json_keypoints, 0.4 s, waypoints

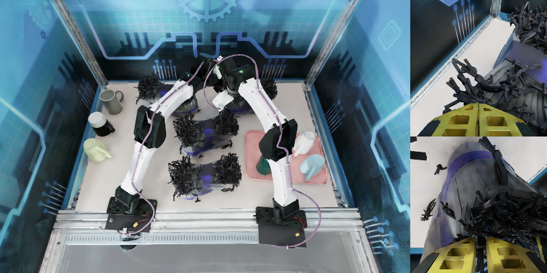R 465 -96 204, 48 -10 -87, 67 68 29, 7. L 545 -65 208, 50 -72 -49, -82 -57 0, 0. Camera -197 -9 963, 50 3 -86, 7 -100 0
{"right": {"points": [407.1, -84.3, 309.0, 455.8, -105.3, 200.5, 474.1, -86.5, 208.5]}, "left": {"points": [485.0, 20.9, 266.6, 536.3, -70.7, 207.7, 552.8, -59.3, 207.8]}}

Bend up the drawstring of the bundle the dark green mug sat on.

{"right": {"points": [408.1, -85.0, 310.6, 454.3, -110.7, 201.2, 480.1, -84.6, 212.6]}, "left": {"points": [482.2, 20.0, 266.4, 533.2, -70.1, 204.9, 549.6, -58.6, 204.9]}}
